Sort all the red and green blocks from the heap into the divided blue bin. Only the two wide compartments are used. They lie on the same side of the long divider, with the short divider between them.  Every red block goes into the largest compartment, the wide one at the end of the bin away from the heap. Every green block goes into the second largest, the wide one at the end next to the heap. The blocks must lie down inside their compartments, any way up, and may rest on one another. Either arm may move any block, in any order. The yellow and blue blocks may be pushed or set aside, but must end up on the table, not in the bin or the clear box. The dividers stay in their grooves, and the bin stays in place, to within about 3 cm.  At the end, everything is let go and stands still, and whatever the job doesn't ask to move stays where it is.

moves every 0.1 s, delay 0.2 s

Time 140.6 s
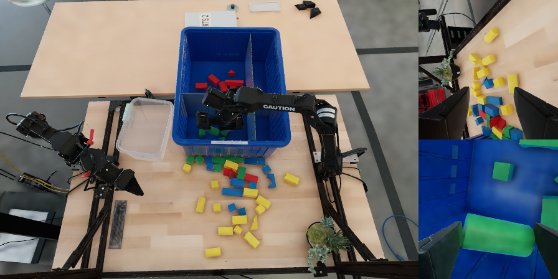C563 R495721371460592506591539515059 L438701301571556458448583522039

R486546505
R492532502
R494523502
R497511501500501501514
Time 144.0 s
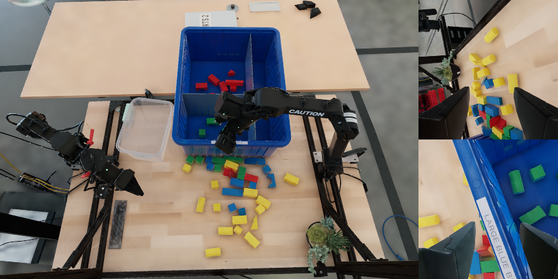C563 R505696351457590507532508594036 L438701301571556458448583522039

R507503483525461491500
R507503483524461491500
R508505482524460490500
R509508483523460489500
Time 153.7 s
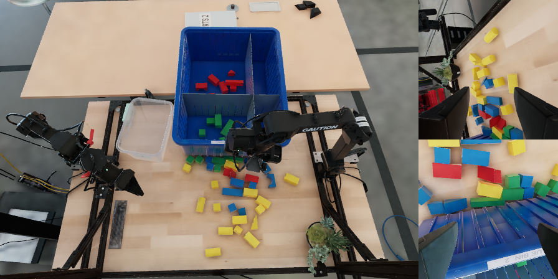C563 R526705334481597513403479512066 L438701301571556458448583522039

R518561490495502491500
R516554494493508493500
R511540497491513495500
R509530498492513496500
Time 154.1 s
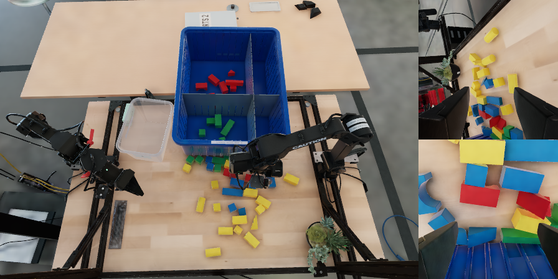C563 R534731329494599508401494510066 L438701301571556458448583522039

R504514499495508499500
R502504500499503500500
hold
hold
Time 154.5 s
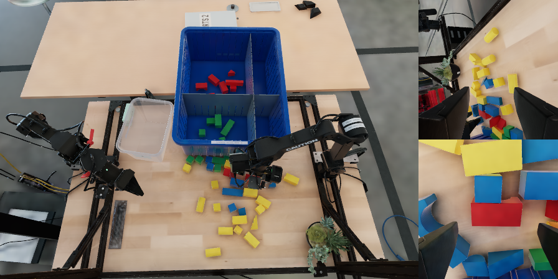C563 R537741329499600500403499525066 L438701301571556458448583522039

hold
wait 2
R500509500
R500518500
R500523500
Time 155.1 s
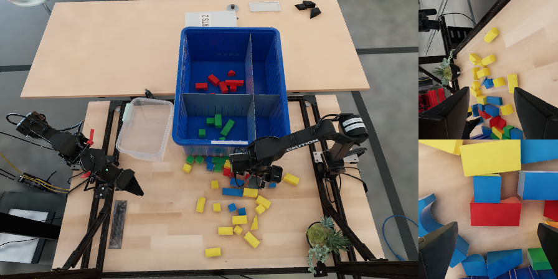C563 R537741329499600501403499525066 L438701301571556458448583522039

R500524500
R500522500
R500519500
R500510500500501500474
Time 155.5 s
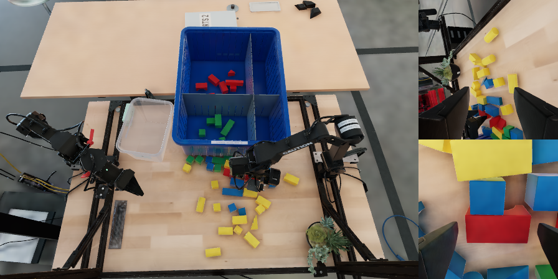C563 R537749329499600501403499525066 L438701301571556458448583522039

R500503500500501499474
R500500500500500500484
R500500500499500500487
R501500500499500500487
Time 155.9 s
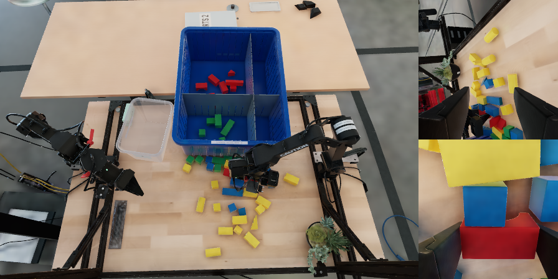C563 R537753329499600501403499525055 L438701301571556458448583522039

R500500500500500500487
hold
hold
hold
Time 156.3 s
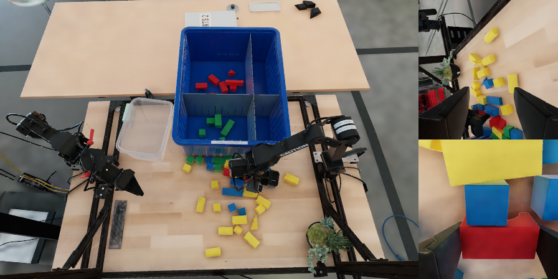C563 R537753329499600500403499526055 L438701301571556458448583522039

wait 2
R500486500
R500473500
R497453500503493502490
R493441499506487504490
R487431501507488509490
R483429504505493512490
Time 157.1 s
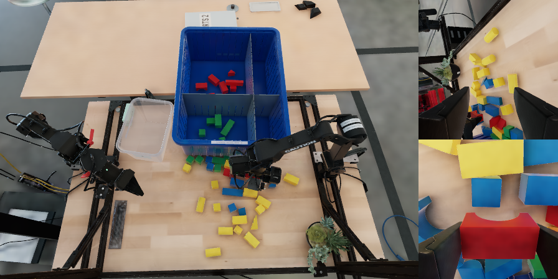C563 R536740328497600502402497520055 L438701301571556458448583522039

R479430509500506516490
R478431514495517518490
R480440524490530517490
R481449531486538515490
